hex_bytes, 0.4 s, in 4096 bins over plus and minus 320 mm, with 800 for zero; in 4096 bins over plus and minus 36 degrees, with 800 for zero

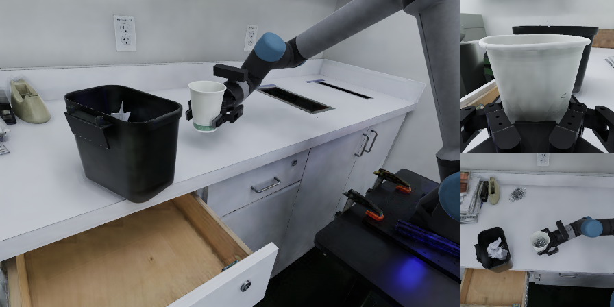R -41 245 594, -45 19 -87, -89 0 46, 66. Camera 329, 5 49 87, 99 -11 0

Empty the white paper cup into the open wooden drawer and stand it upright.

95363188A76B78C824399
